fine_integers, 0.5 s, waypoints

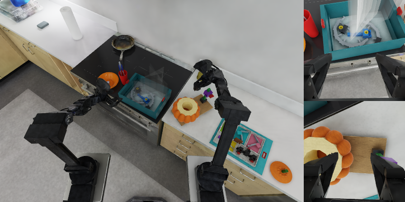R 541 -307 210, 26 19 -95, 58 -82 -1, 56. L 427 208 250, 61 -51 -60, -64 -77 0, 78. Camera -99 -23 1082, 51 2 -86, 5 -100 1
54104,-30696,21020,-28565,-9073,-4673,5630,42689,20772,25024,24122,-8684,12045,7792

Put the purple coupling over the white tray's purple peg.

53701,-38578,20778,-29010,-7998,-4909,6164,42702,20760,25030,24145,-8693,12034,7800
